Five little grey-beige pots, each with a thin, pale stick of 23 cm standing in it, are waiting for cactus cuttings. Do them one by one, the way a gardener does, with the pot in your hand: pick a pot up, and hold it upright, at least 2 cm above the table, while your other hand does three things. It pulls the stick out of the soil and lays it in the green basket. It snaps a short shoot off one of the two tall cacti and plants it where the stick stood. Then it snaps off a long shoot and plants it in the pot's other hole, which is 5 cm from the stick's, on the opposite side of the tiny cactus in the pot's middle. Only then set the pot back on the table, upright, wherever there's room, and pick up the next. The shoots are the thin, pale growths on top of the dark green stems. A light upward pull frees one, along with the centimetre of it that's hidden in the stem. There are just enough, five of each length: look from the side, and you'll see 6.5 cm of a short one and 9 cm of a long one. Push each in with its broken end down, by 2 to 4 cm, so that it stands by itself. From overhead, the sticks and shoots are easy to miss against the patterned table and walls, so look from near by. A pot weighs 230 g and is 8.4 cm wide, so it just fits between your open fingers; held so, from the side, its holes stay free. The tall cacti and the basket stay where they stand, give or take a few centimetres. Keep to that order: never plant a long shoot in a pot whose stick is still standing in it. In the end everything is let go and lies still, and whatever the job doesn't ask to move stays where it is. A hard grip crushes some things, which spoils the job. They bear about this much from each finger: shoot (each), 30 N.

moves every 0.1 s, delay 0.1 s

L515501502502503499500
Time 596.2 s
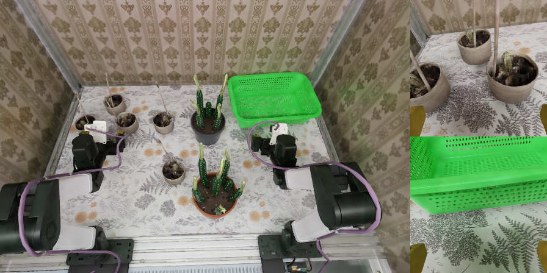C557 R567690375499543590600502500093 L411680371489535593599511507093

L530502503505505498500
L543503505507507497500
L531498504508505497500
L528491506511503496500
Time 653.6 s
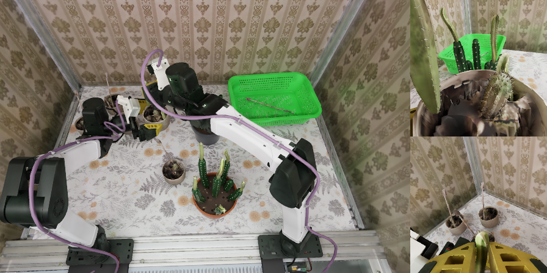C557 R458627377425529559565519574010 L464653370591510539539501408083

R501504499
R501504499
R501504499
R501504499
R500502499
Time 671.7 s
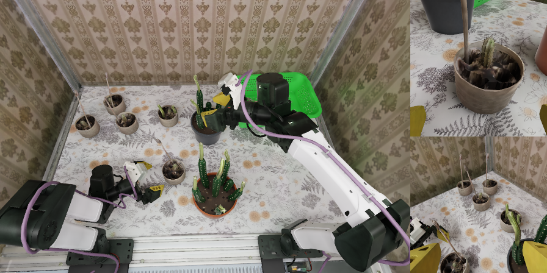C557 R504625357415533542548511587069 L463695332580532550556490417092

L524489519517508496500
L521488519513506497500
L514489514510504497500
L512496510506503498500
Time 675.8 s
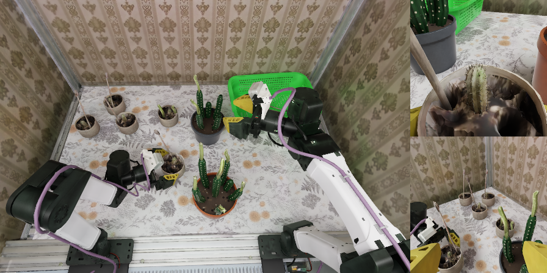C557 R520622351411516543545506589069 L477686340588525540541500409082

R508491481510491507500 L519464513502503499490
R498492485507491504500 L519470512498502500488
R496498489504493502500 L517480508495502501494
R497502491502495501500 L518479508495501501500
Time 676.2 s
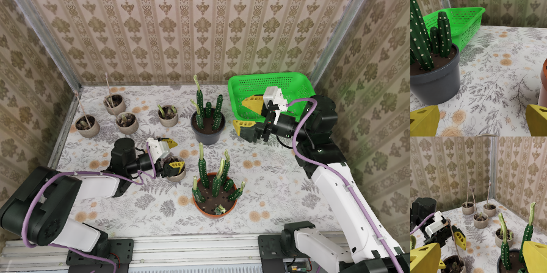C557 R524619348409506541541501591069 L484674346590521538538505408068

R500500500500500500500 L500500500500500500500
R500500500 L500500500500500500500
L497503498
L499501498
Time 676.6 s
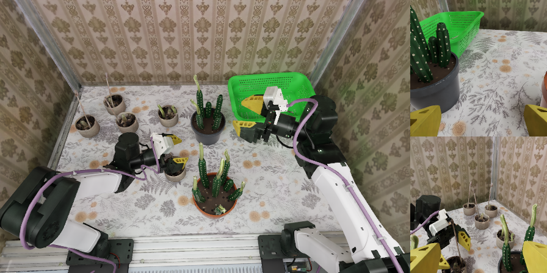C557 R524619347408506540540500592069 L487672347591521537537504407066

L499501498
L499501498500500500527
L499501498500500500527
L499502499500500500515
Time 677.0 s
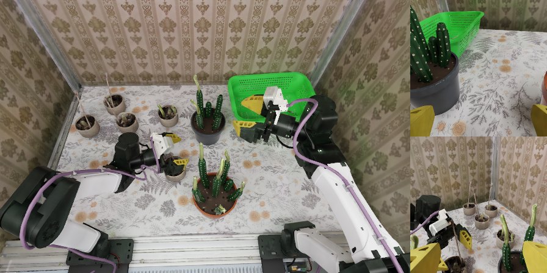C557 R524619347408506540540500592069 L487672347591521537537504407078

L499502499
L499501498
L499502498
L494503495
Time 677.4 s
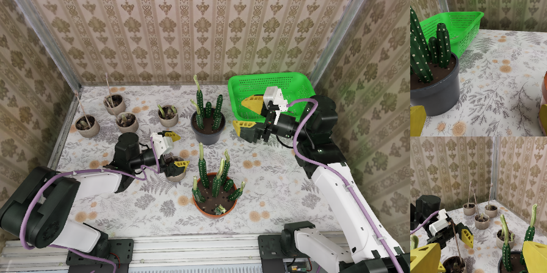C557 R524619347408506540540500592069 L486672347591521537537504407092

L490503493499500500500
L486501492
L484495492
L476494488
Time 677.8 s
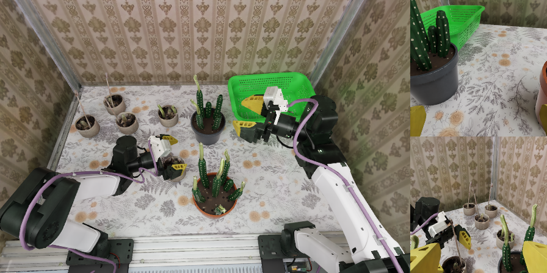C557 R524619347408506540540500592069 L483675345590523538539502408092

L467499483502503500500
L474502484500503501500
L476509482498503501500
L475516481496501501500
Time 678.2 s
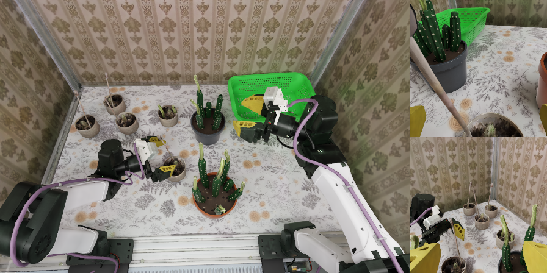C557 R524619347408506540540500592069 L474674343589521541541505409092

L476518482495500501500
L476522484495497501500
L480522485495497501500
L479523487495495501500
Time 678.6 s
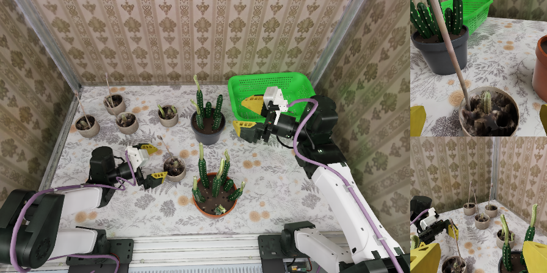C557 R524619347408506540540500592069 L466680339587524544545500411092

L487512492498497500500
L490509494500498500500
L491509495500498499500
L490511495499498500500
